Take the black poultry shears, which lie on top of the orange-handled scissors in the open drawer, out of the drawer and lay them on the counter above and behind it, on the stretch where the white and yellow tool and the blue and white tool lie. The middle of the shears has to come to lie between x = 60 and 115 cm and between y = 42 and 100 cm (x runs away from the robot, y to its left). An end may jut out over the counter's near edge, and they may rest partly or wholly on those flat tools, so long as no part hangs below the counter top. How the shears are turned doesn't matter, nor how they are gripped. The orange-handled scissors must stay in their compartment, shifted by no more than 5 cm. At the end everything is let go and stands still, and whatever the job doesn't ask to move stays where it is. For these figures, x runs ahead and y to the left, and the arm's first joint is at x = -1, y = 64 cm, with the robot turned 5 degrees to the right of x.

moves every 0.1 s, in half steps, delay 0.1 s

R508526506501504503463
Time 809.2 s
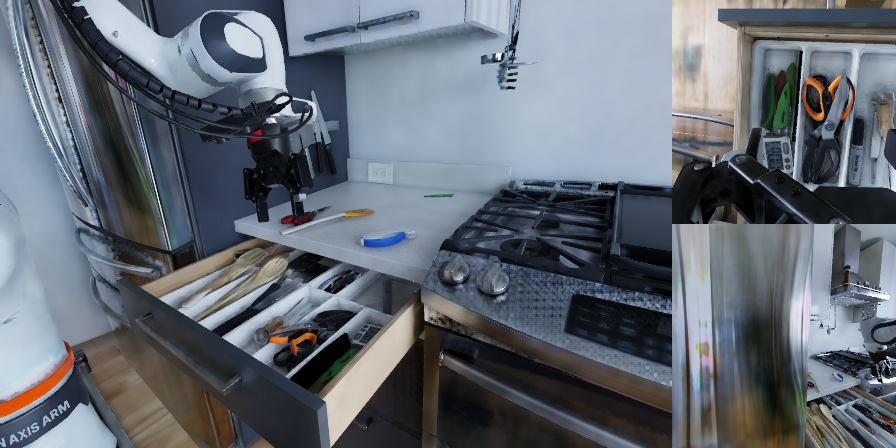C520 R472546393507595469421524556088e394439328

R515554515502506505463
R524594524502514513467
R532626533504522518477
R536646535506530523487
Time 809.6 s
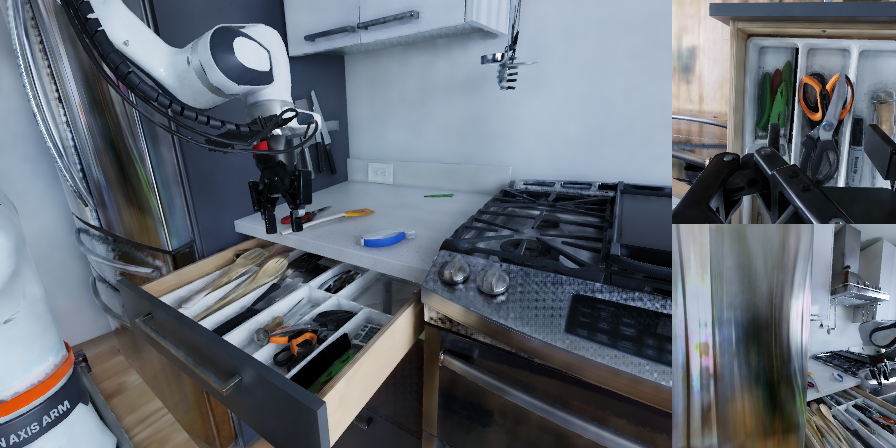C520 R473553394504595469421522557060e399439332

R539652537506534528500
R539652538504534527500
R539650538505532525500
R533638536504524518500
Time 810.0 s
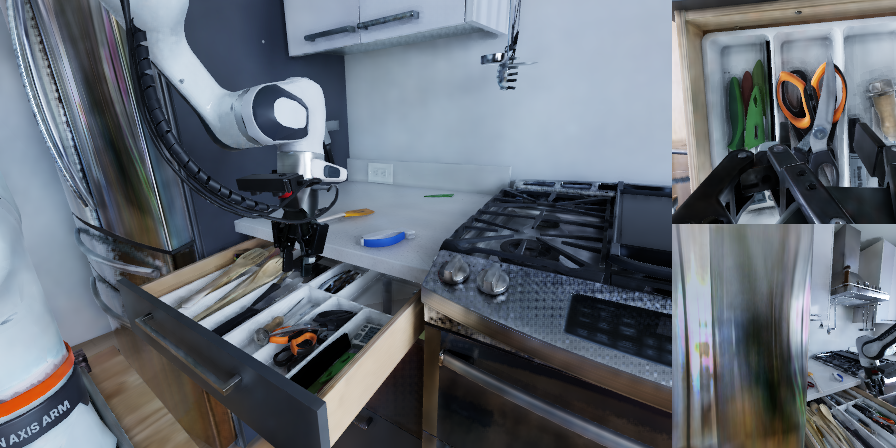C520 R475575397488595472428511568051e414442345

R527626530502518513500
R521598525502510505500
R518574521503508504500
R516540517502506501500
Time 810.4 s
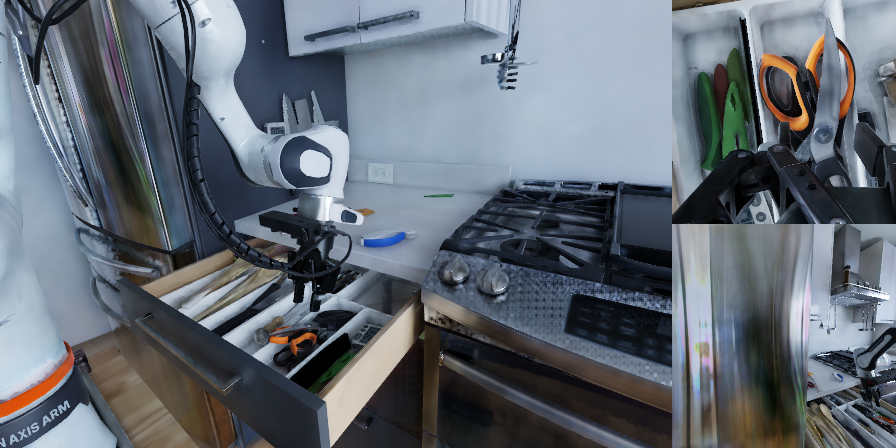C520 R477594399480594473432506573051e428448356

R515516515503506499500
R515500515503506499500
R514496512503506499500
R511496510503506499500
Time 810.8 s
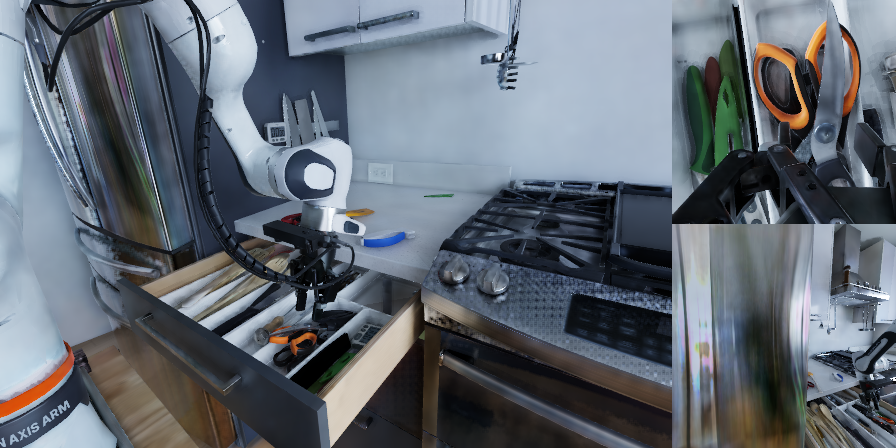C520 R478598400479594473432505573051e431451359

R509496509
R508498506
R504500505
hold
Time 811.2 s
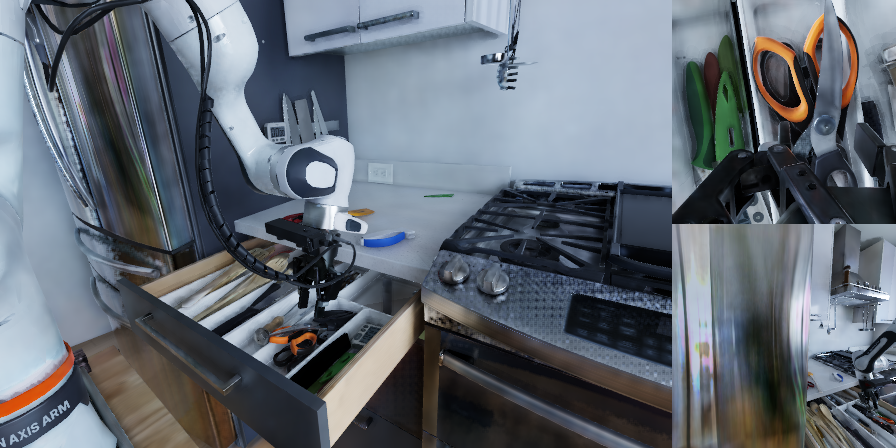C520 R479597401479595475434505575051e431451359

hold
hold
hold
hold
hold
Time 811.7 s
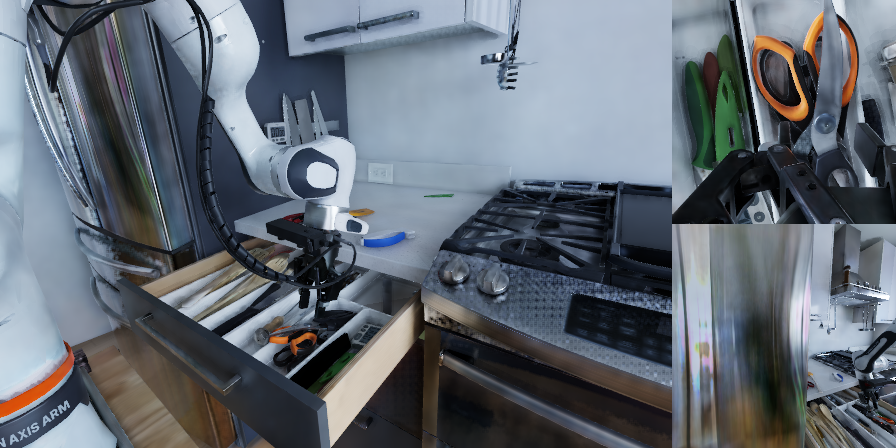C520 R479598401479594475434505575051e432451359

hold
R499522502502500501500
R501546503504500502500
R501558503
R502564501504500502500
R502552501
R504540502
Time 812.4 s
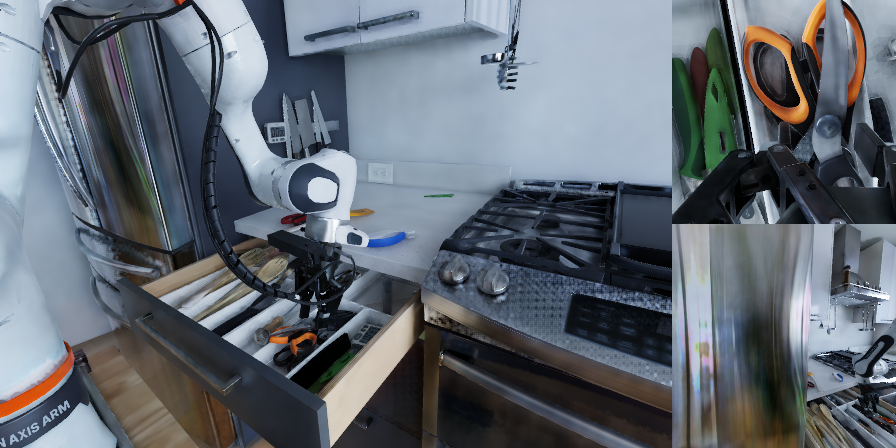C520 R479605401478595476435504576051e435454362

R504524502
R504514505
R502508501
R500506500
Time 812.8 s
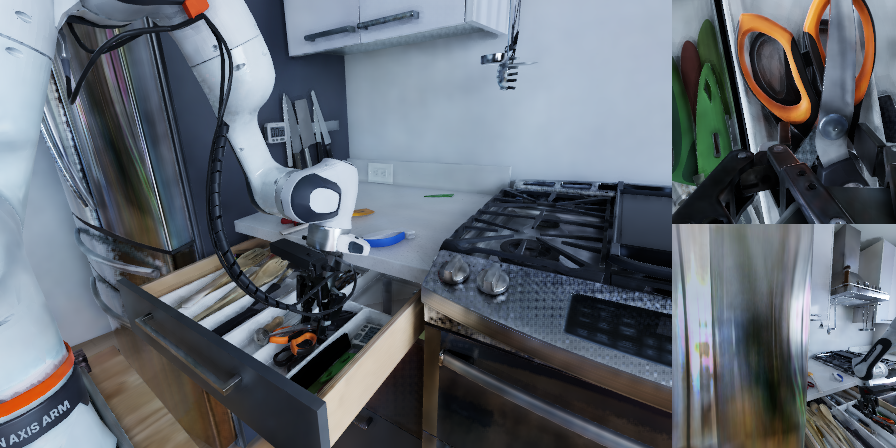C520 R479609401477595476435504576051e437456364

R500506500503498499460
R500506500503498499460
R499506497502498501460
R497506494502498501460
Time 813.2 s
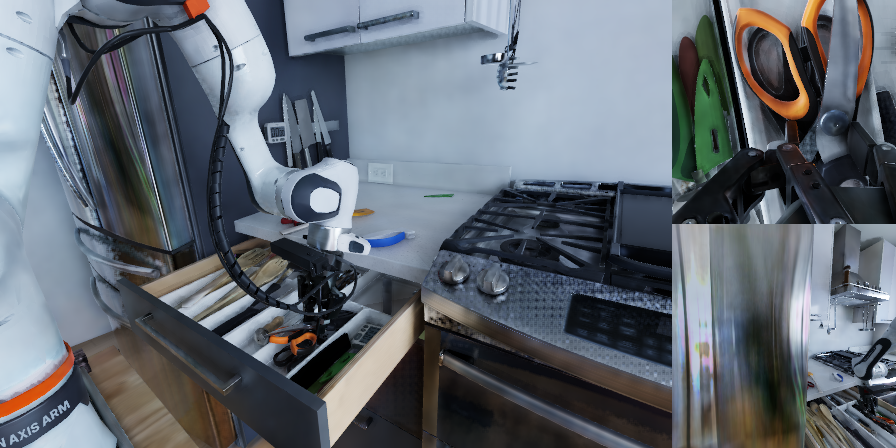C520 R480609402478595477435503576041e438456364

R497506494502498501460
R497506494502498501460
R497506494
R497506494
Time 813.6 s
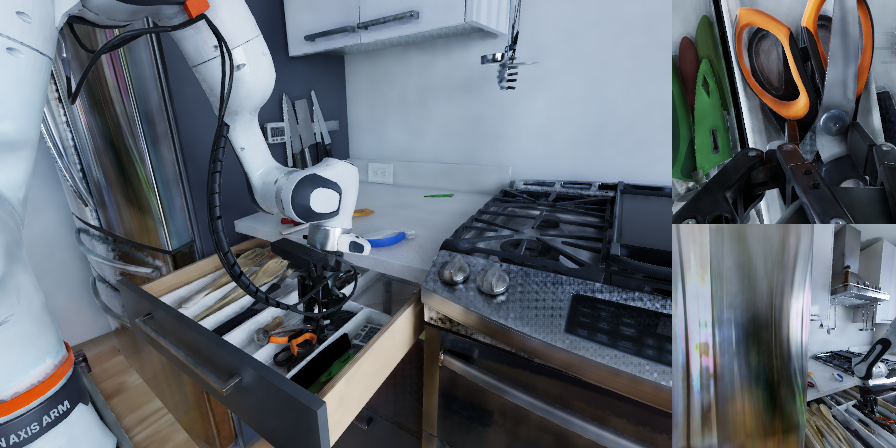C520 R480609402478595477435503576041e438456364

R497506494
R497506494
R497492494
R495476493
R495448493
R494422494
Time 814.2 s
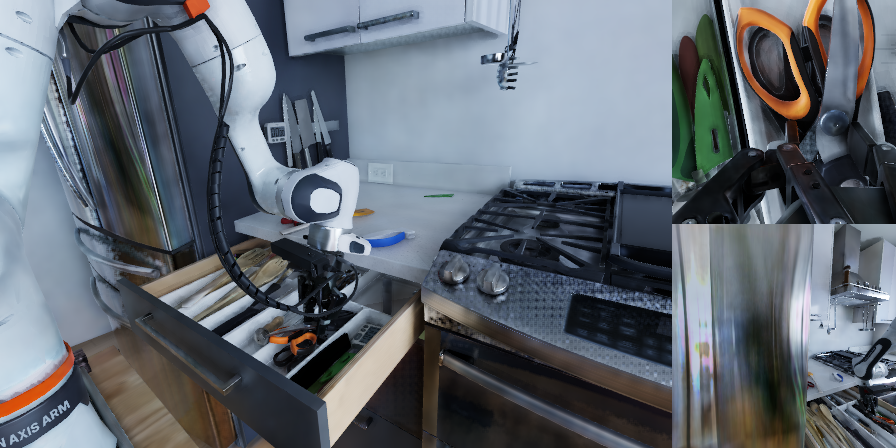C520 R480609402477595478435502576041e437455363

R490396497
R487378500
R484394501
R485418499
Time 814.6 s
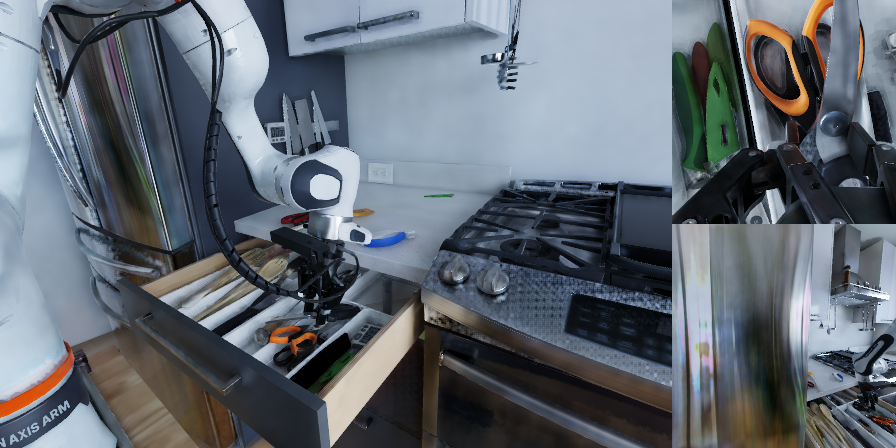C520 R480600402478595478435503576041e434452360

R486444497
R484460492
R484468492
R488470493
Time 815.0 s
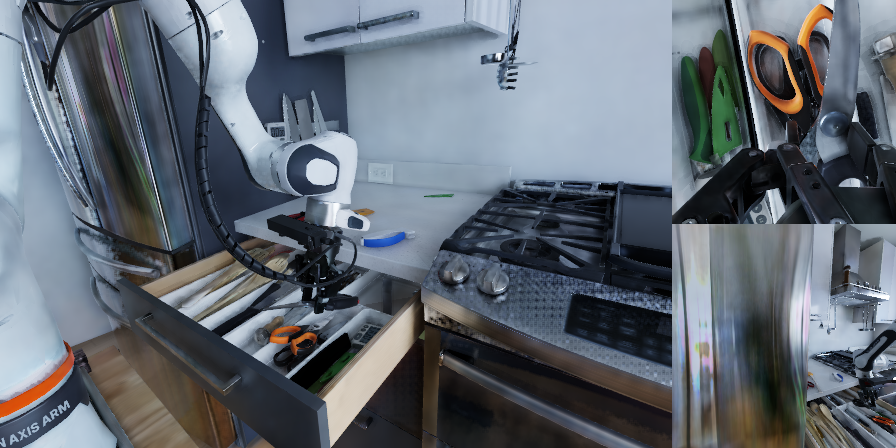C520 R480596402478595478435502576041e431450358

R492476498
R496484500
R498494499
hold
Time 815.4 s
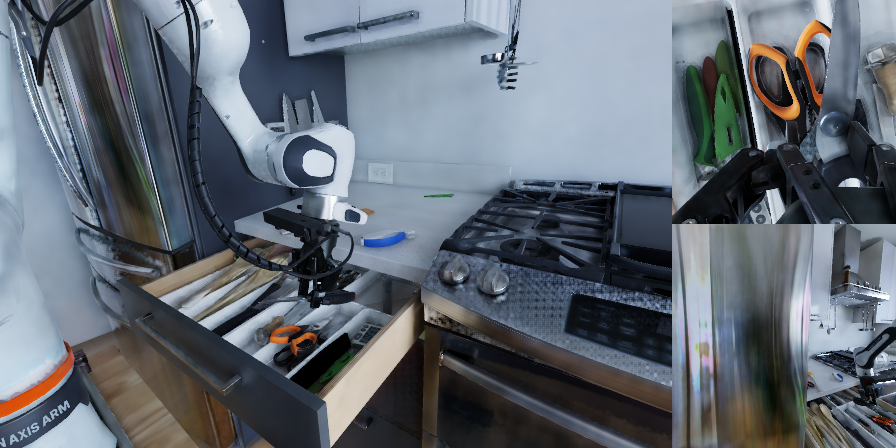C520 R478592402478595478435502576041e428448356

R502506501
R502506501
R504506502
R504506502
R504506502
R504506502
R504504502
R505504503
R504504505
R504504505
R504502505
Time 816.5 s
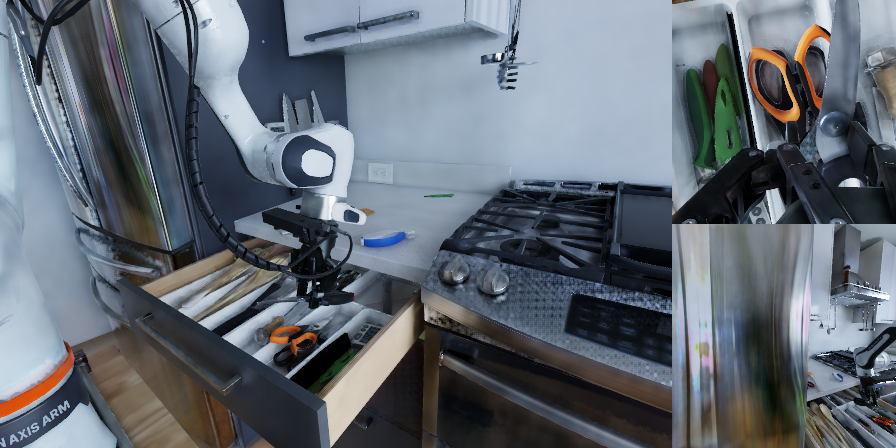C520 R478592401477595477435502576041e428448356

R506502506
R506500506
R506500506
R504500502
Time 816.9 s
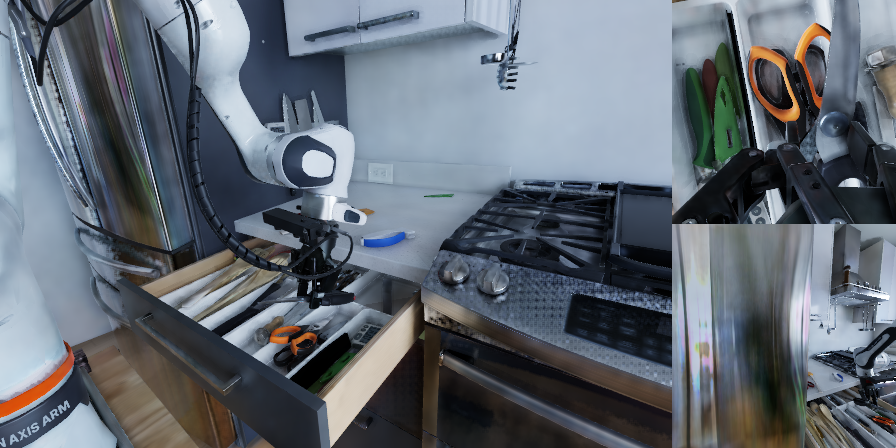C520 R478592401477595477435502576041e428448356

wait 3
R499476502502502496490
R499452502505504496490
R495414509510510489490
R493382514514514487490
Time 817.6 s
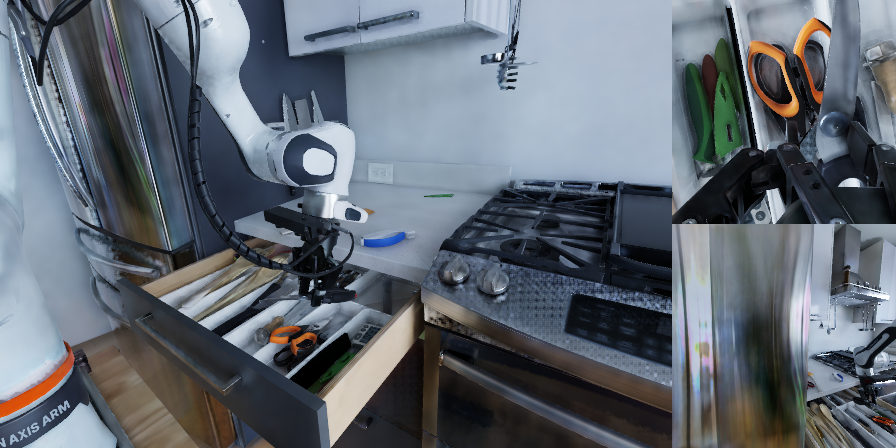C520 R480590403479596480436502576041e426447354

R489360526519520481490
R482350534520524479490
R485362553521526477490
R490380570521528477490
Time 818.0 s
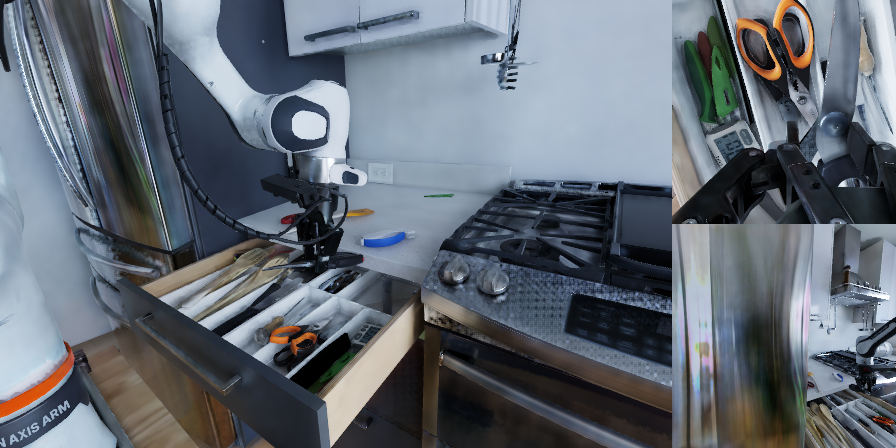C520 R483570412488599493443498582041e417443347

R501410589520528479490
R517434604520526479490
R536458621516522483490
R547472629513518489490
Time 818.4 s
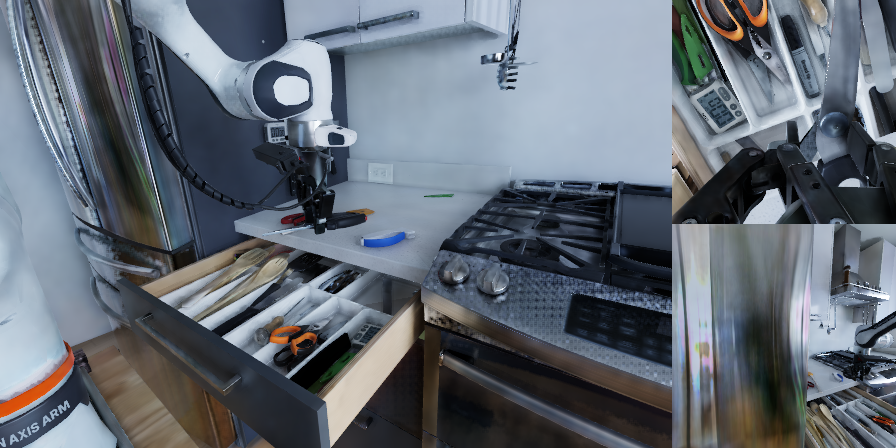C520 R485558426498600505452495587041e412441345

R558494635507512495490
R567510639502508496490
R572530642498506499490
R575542641496506500490
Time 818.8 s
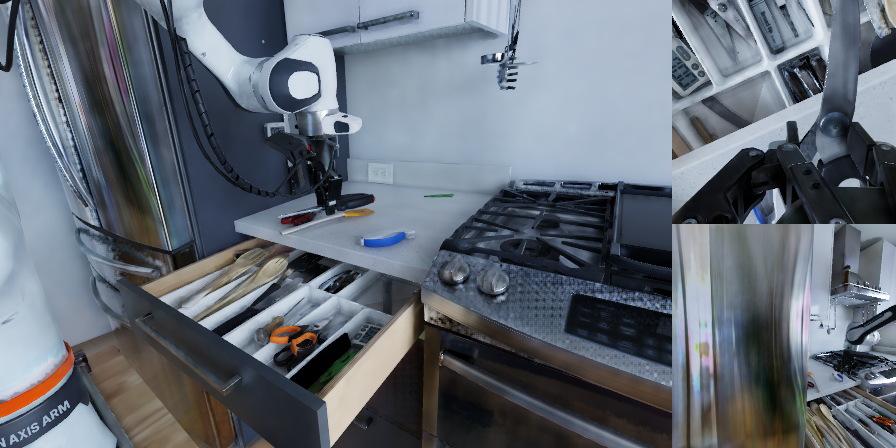C520 R492556445501599510455491589041e420445353

R571560635496504500490
R569570627493504501490
R558580610493504501490
R550586594493504501490
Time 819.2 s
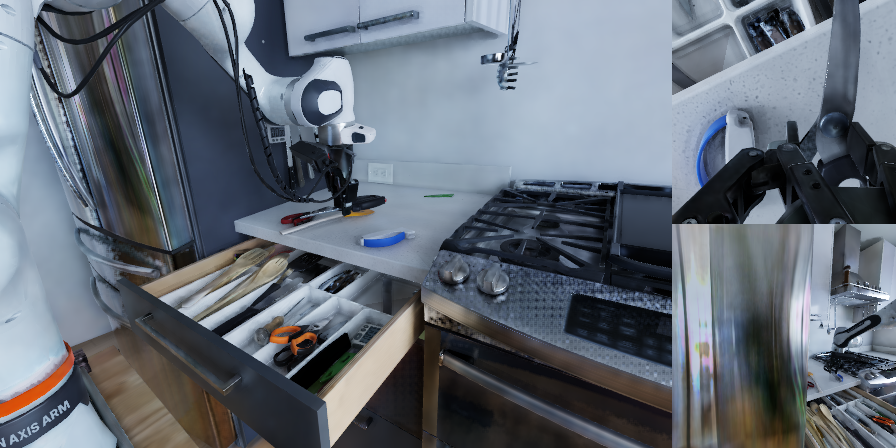C520 R500564461501599511455491589041e431454365

R535580571493504501490
R527570552494504499490
R520552535495504497490
R516534526495502497490
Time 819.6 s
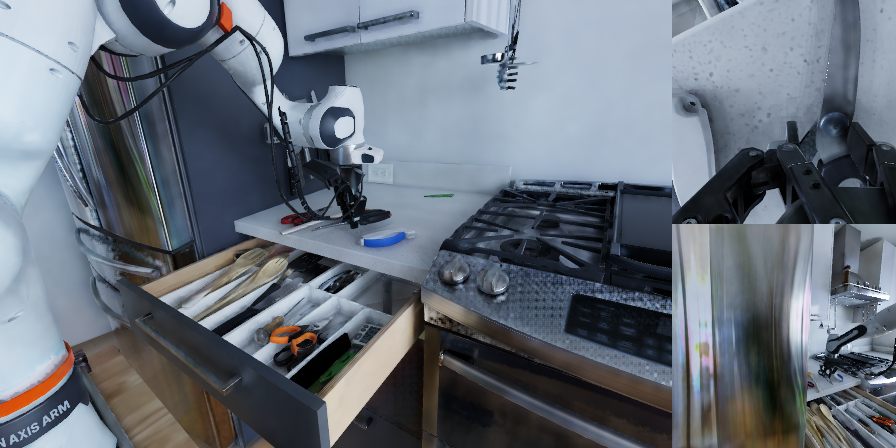C520 R504577471499600510455491589041e439464375

R513518518
R511508513
R506508506497504496490
R504508502497504496490
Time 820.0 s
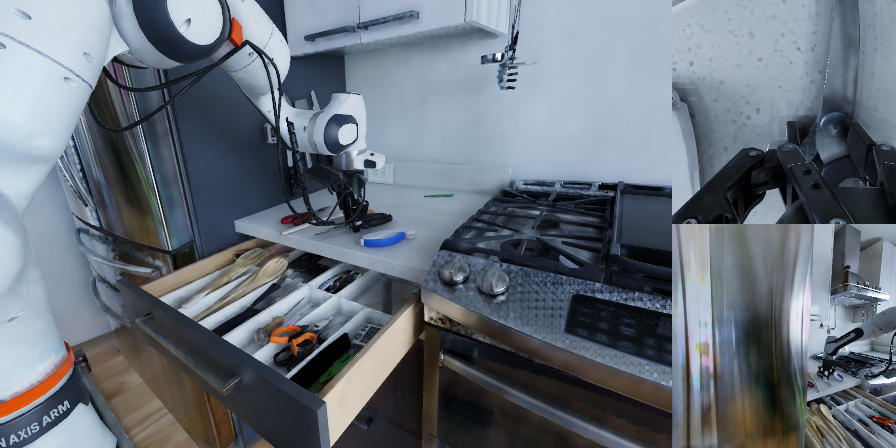C520 R506580473500600510455491589041e441468377

R504508502496504495490
R504508502496504495490
R504508502
R502508501
R502508501
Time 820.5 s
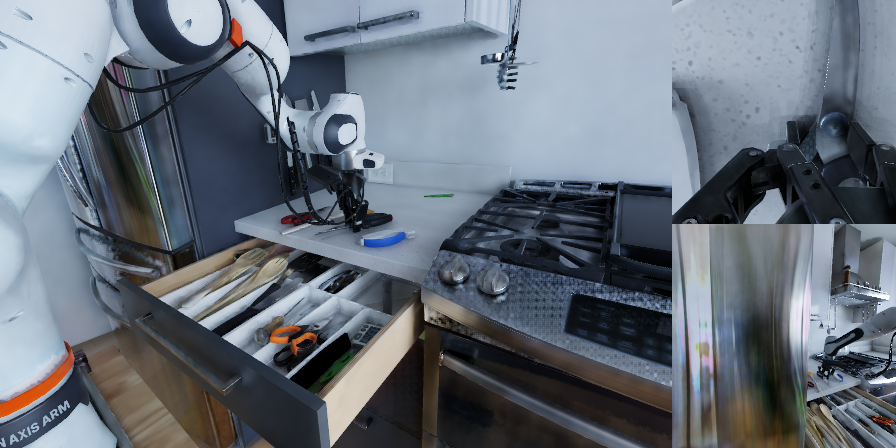C520 R506580473501600509456493590041e441468378

R502508501
R502508501
R500508500
R501508498
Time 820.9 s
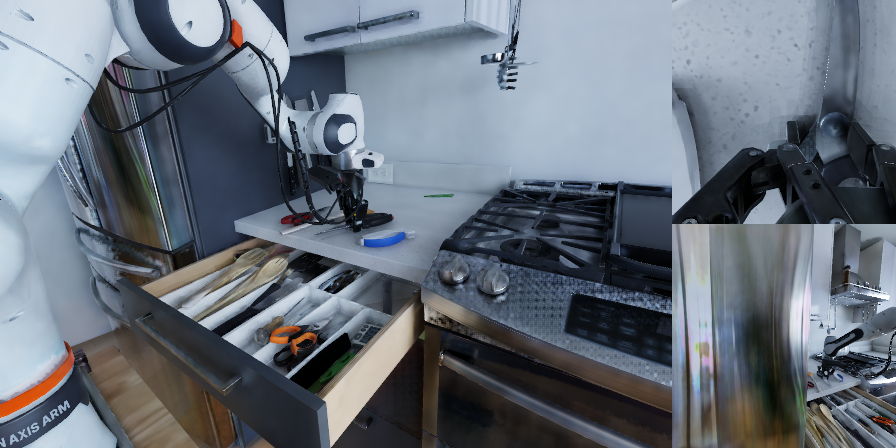C520 R506580474502600508457494590041e441468378

R499508497
R499508497
R499506497499498502517
R499506497499498502517
R499504497499498502517
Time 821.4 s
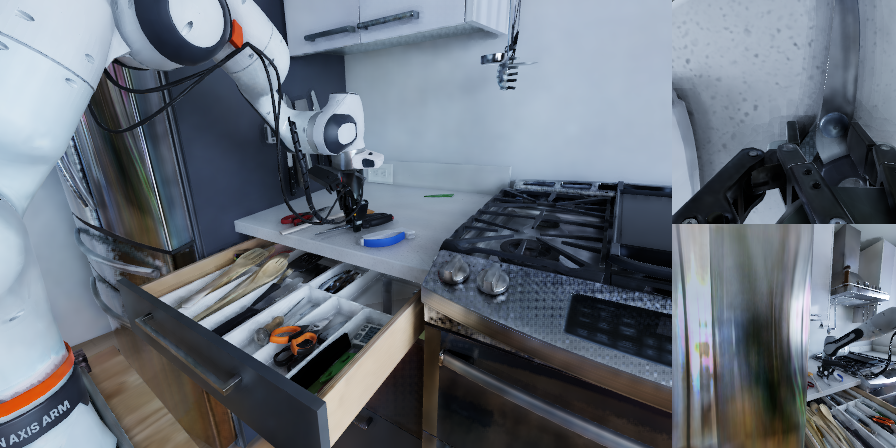C520 R506580474502600508457494590047e441468378

R499500497499498502510
R497476494
R496454491
R493418483
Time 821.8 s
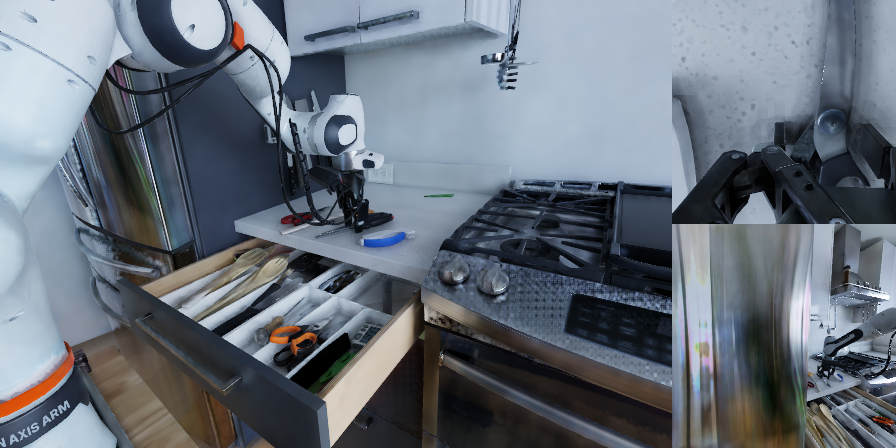C520 R506580474502600508457493590058e441468378

R490384472
R484368458
R477366445
R475400448
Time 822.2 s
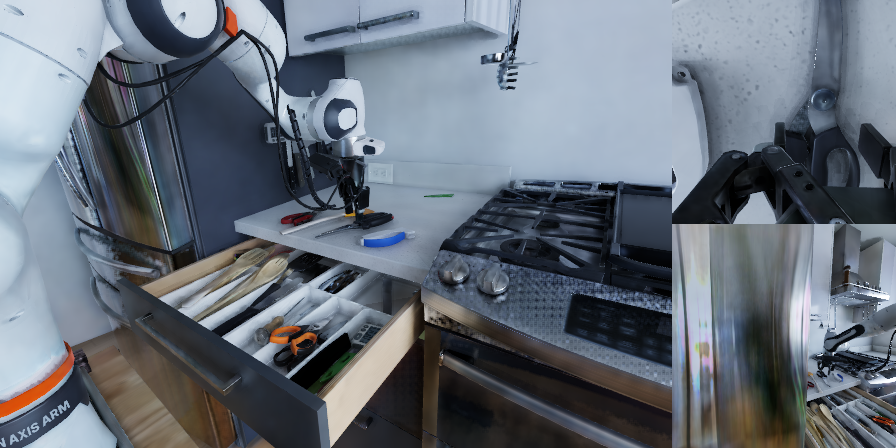C520 R507570474503600508457494590057e439465376

R473438456
R471468464499498506500
R471482469499496506500
R474484473499496506500
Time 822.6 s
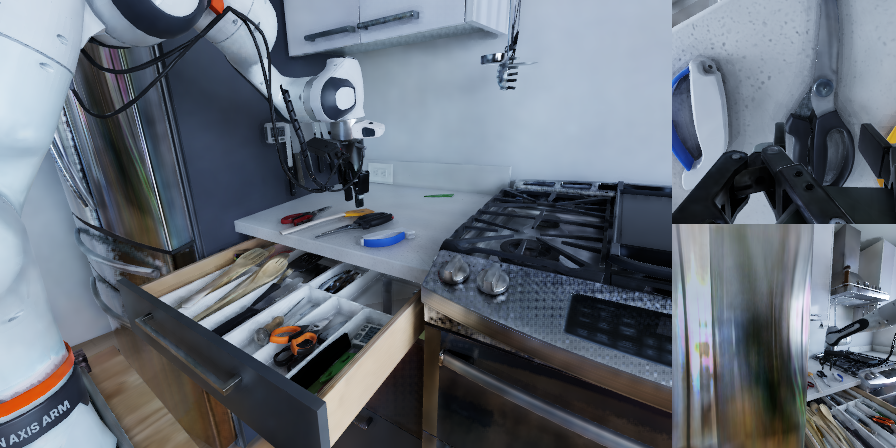C520 R507562471504600508458495590057e437461373

R475480475502496505500
R477476479
R482478483
R488484489
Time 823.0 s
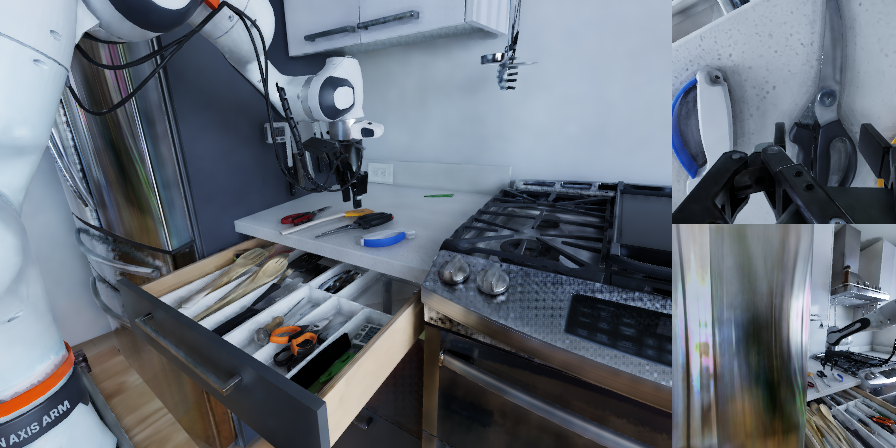C520 R506561469502600508457494590057e436460371

R491494495
hold
R500506504
R503506506
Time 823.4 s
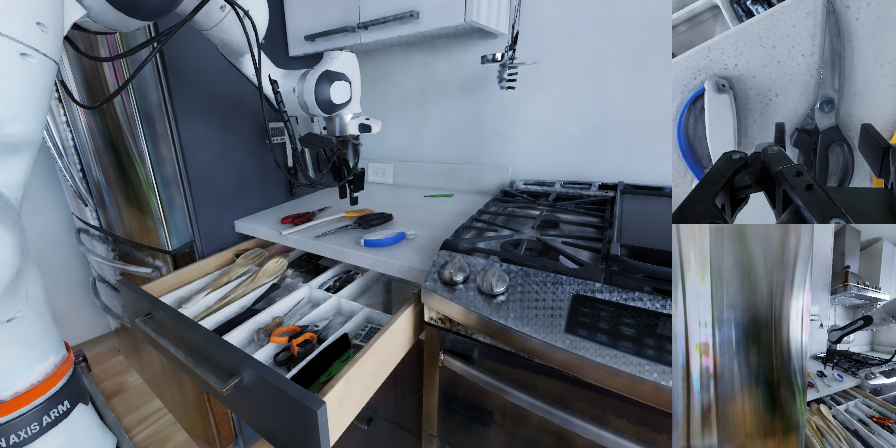C520 R504559467501600508456493590057e434457369

R507504508
R507502508
R507502508
R507502508
R507502508
R507502508
R507502508
R507502508
R505502507
R503502506
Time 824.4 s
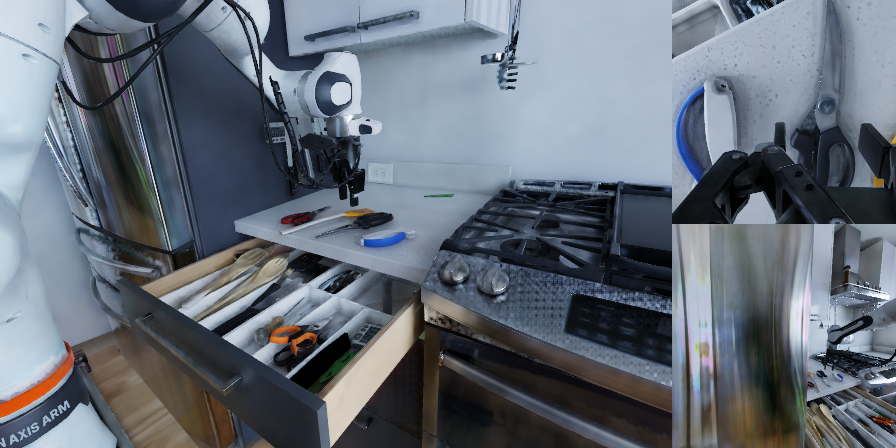C520 R504559467501600508456493590057e435458370

R503500504
hold
hold
hold
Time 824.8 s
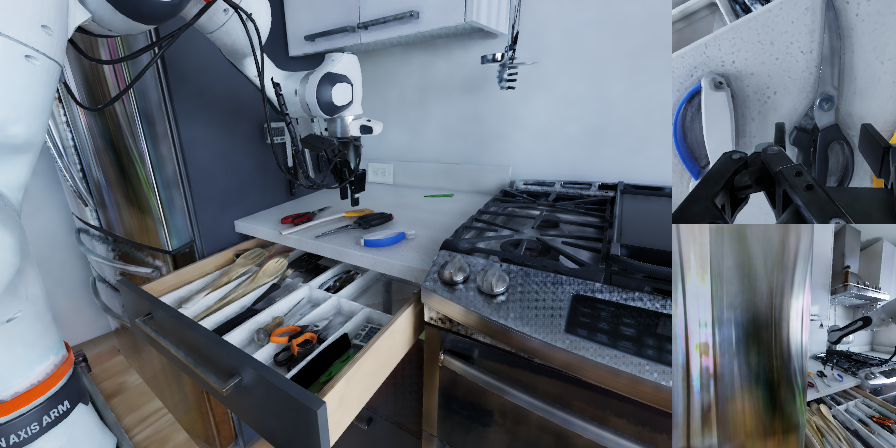C520 R504559468501600508456493590057e435458370

hold
hold
hold
hold
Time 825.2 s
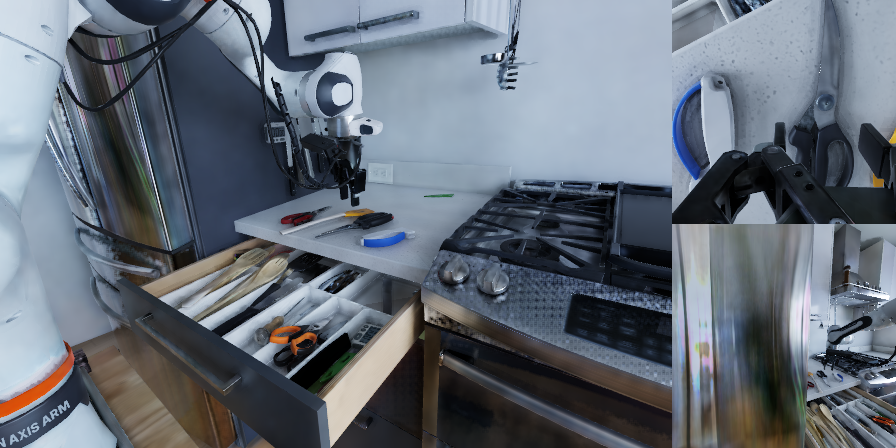C520 R504559468501600508456493590057e435458370

done
